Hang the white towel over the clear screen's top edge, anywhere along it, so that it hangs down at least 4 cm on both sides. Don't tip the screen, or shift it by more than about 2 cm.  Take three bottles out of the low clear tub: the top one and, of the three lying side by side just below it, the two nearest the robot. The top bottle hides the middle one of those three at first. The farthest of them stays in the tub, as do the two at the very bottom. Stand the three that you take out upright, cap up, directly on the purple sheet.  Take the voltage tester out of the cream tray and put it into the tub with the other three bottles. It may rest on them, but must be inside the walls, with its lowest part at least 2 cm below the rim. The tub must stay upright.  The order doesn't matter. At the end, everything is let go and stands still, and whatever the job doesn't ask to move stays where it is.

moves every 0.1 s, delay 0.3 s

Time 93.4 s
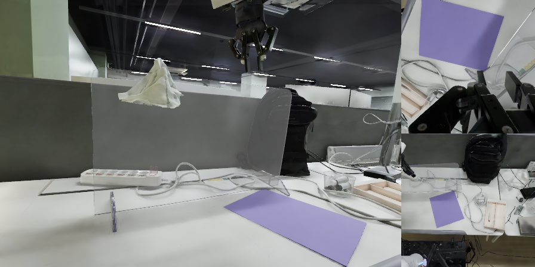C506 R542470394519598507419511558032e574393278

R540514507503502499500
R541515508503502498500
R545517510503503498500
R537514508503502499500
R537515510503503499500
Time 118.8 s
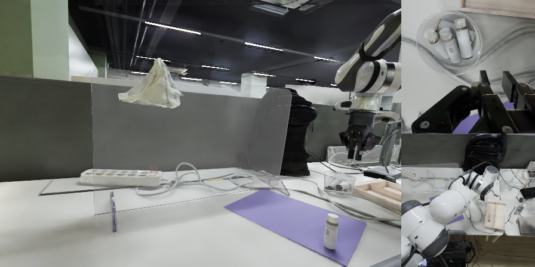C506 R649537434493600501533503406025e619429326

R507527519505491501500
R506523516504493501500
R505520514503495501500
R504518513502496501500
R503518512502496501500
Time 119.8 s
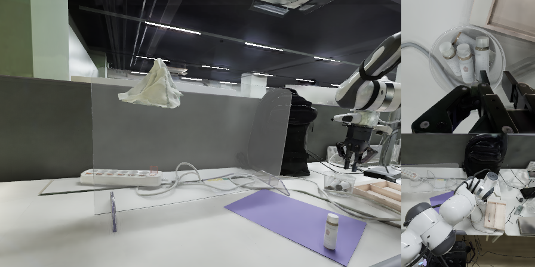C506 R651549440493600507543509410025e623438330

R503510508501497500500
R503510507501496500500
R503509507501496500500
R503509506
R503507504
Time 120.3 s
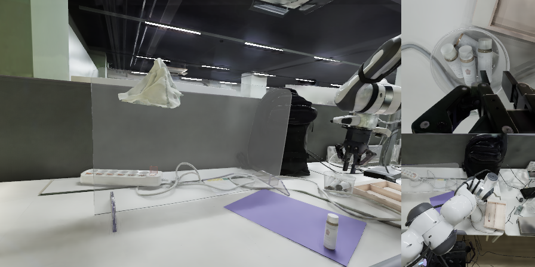C506 R651550441493599507544510411025e623440331

R502504503
R501501502
hold
R499497500
R499498498
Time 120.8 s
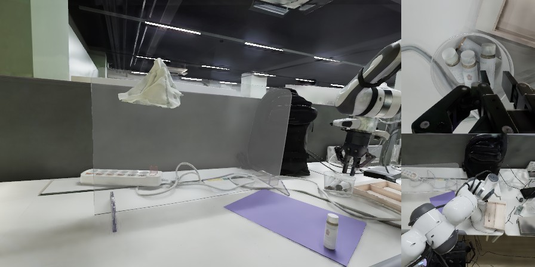C506 R652553443493599508546510412025e624442332

R499499497
R499499497
R500499497
R500499497
R499499497
R499499497
R500499497
R499499497
R499499497
R499499497
R500499497
R500499497
R500499498
R500499498
R501499498
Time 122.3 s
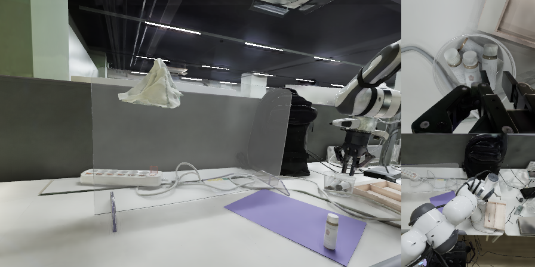C506 R652553443493599508547511412025e624443332

hold
hold
hold
hold
hold
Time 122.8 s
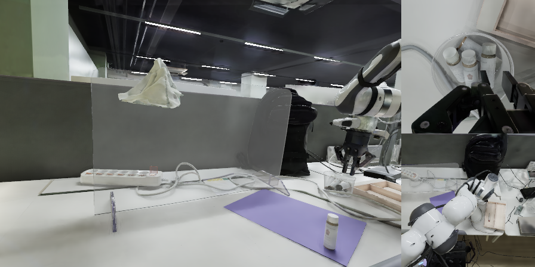C506 R652552442493599508547510412025e624442332

hold
R499508503
R499515505500499500500
R499516505
R500520506
R501521508
R501521509
R502519511
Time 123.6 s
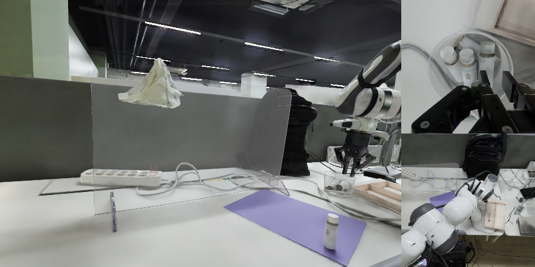C506 R651554441492599507547510412025e624443332

R503518511
R504517511
R505517511
R505516511
R505513511
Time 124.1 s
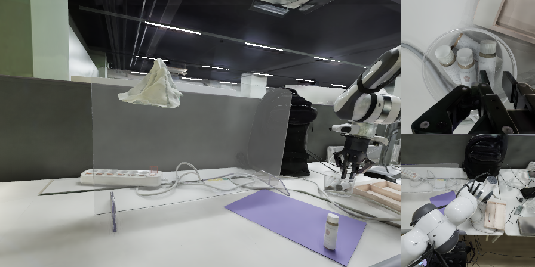C506 R650559441491599506547510412025e624445332

R505511511
R506509512
R506508512
R506508512
R506508512
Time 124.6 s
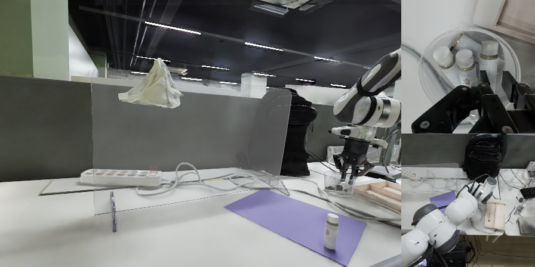C506 R650561441491599506547510412025e624446333

R505507511
R503505509
R502502506
R502499503
R501497501
R500497500
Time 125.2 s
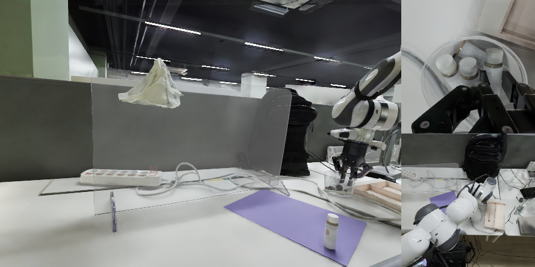C506 R651564443493599507547510412025e624449334

R499498499
R498499498
R498499498
R498499498
R498499498
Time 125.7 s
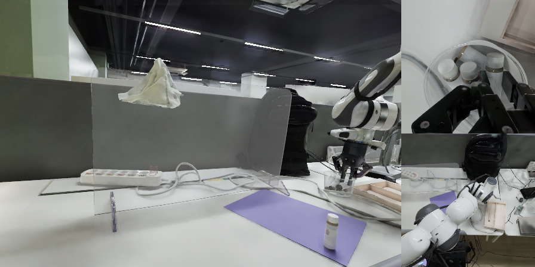C506 R652563444493599508547510413025e624450335

R498499498
R498499498
R498499498
R498499498
R498499498
R498499498
R498500498
R498500498
R498502497
R498504496
R498506496
R498507496
R500505498
R501504499
R501503499
R501503499
R501503499501500500475
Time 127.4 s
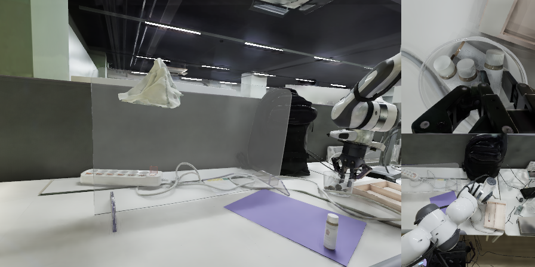C506 R651564443493599507548510413024e624450335

R501503499501500500475
R501503499501500500478
R501503499501500500478
R501503499501500500479
R501503499
R501503499
